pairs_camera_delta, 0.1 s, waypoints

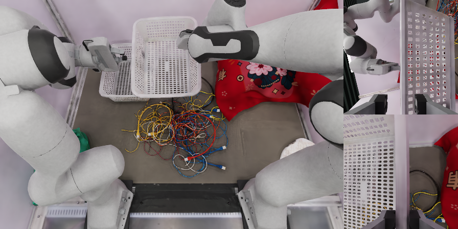R 106 -243 866, -23 26 94, 97 3 23, 13. L -193 -234 875, 100 -1 -2, 2 27 96, 30. Camera 961, -3 -49 -87

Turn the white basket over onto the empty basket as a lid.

R: position x=+0 y=+0 z=+0 rotation rx=-0.3 ry=-0.4 rz=-0.5 grip=-13 | L: position x=+24 y=+4 z=+1 rotation rx=-0.2 ry=+0.3 rz=+0.1 grip=+1
